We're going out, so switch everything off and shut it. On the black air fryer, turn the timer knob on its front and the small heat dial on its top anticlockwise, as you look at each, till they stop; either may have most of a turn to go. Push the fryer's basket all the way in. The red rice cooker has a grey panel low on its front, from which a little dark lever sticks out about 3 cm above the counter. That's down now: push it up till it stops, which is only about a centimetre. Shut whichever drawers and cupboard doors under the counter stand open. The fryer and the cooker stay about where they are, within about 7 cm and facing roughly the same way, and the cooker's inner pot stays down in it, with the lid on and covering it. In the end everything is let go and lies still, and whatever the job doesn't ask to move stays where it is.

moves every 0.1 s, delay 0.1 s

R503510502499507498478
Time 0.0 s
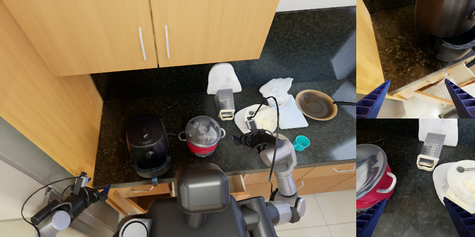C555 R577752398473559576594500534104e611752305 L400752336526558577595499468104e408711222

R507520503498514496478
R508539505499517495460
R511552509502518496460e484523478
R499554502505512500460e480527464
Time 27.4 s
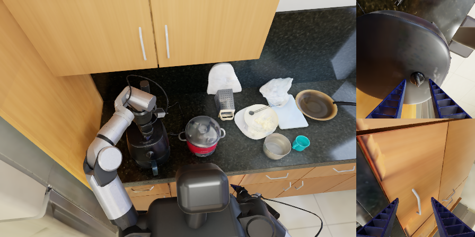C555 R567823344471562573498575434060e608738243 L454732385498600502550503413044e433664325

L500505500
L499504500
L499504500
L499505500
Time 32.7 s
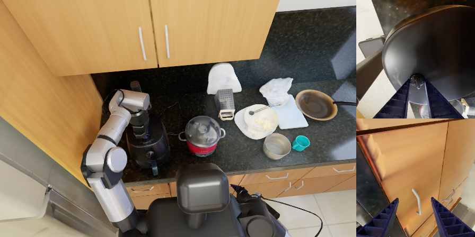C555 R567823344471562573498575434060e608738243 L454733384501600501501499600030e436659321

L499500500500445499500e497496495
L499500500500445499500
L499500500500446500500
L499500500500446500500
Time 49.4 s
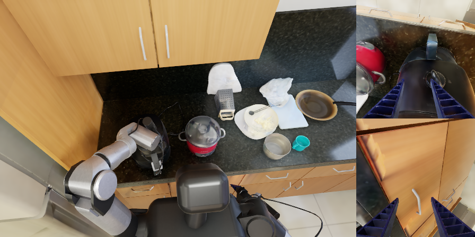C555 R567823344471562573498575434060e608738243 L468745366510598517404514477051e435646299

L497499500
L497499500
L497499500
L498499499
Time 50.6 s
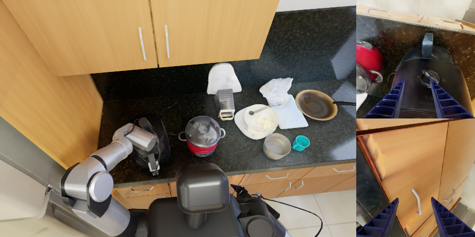C555 R567823344471562573498575434060e608738243 L465745366510598518404514477050e432646298

hold
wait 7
L497502500
L494504499
L494506498
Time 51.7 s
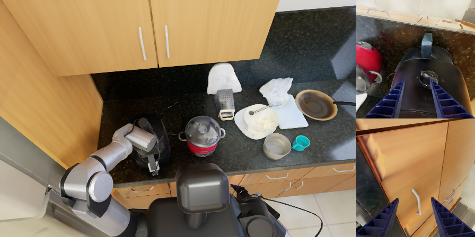C555 R567823344471562573498575434060e608738243 L463745365510598518404514477050e432646297

L496507497
L499508498
L500509499
L501506499
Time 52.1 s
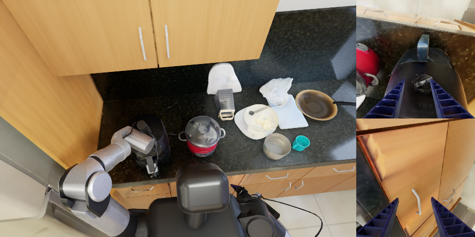C555 R567823344471562573498575434060e608738243 L462749364510598518404514478050e431647298

L503505500
L505505501
L505506500
L506504500
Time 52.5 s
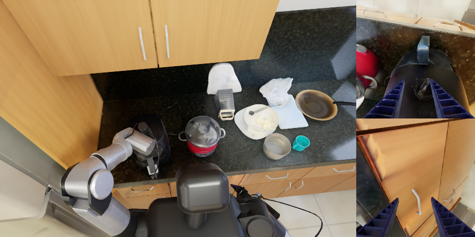C555 R567823344471562573498575434060e608738243 L463751364510598517404513477050e432647299

L507502501
L508502501
L506500502
L505500502
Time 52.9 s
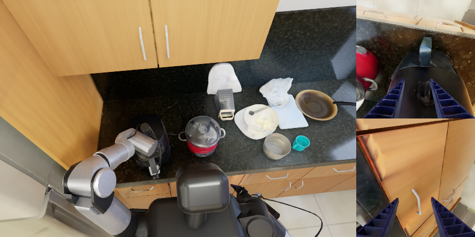C555 R567823344471562573498575434060e608738243 L464752364509598517404513477050e434647300

L506499502
L505499502
L505498502
L505498501
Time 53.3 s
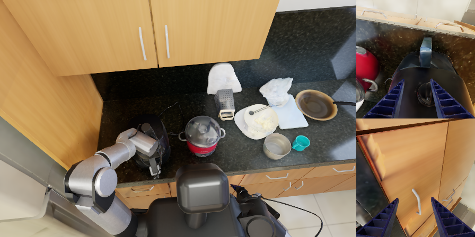C555 R567823344471562573498575434060e608738243 L465752364509598517403513477051e434647300

L504497499
L503497498
L503497498
L502497499
L501498498
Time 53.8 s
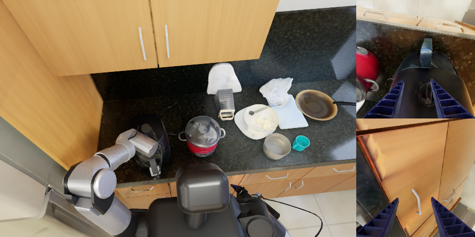C555 R567823344471562573498575434060e608738243 L465752363510598517403513478051e434646299

L500498498
L500498498
L500498498
L500498497
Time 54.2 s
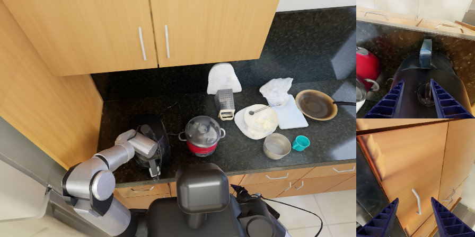C555 R567823344471562573498575434060e608738243 L465751362510598517404514478051e433646298

L500498498
hold
hold
hold
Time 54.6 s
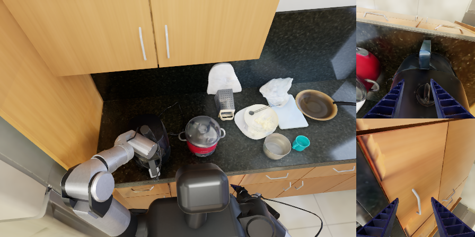C555 R567823344471562573498575434060e608738243 L465751361510598517404514477051e432646295

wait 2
L496494492
L491490483
L483484471500501500507
L479479463500501500507
L485484472501500499507
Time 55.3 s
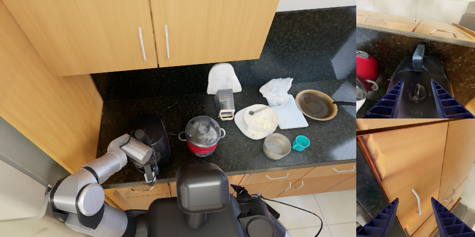C555 R567823344471562573498575434060e608738243 L460746352510598517403514478055e428645288

L492491485e497499475
L497497494e505497489
L498499499
hold
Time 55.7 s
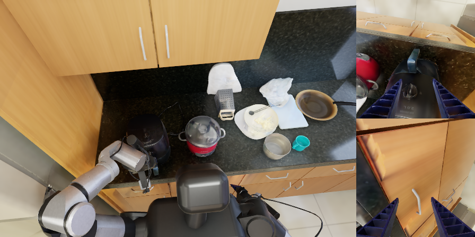C555 R567823344471562573498575434060e608738243 L457742346511598518404515478059e424646277

hold
hold
hold
hold
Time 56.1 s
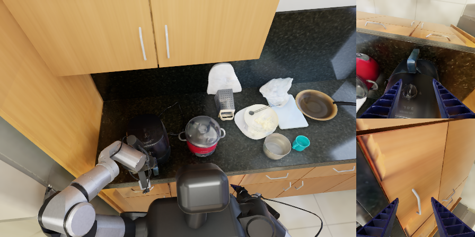C555 R567823344471562573498575434060e608738243 L457742346511598518404515478059e424646277

hold
hold
hold
hold
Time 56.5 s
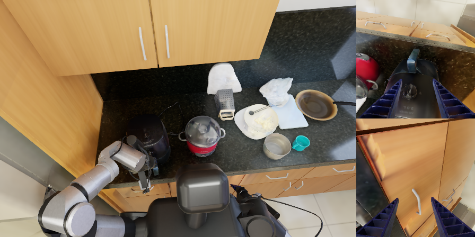C555 R567823344471562573498575434060e608738243 L457742346511598518404515478059e424646277

hold
hold
hold
hold
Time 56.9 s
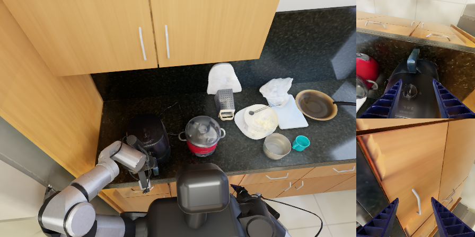C555 R567823344471562573498575434060e608738243 L457742346511598518404515478059e424646277

done
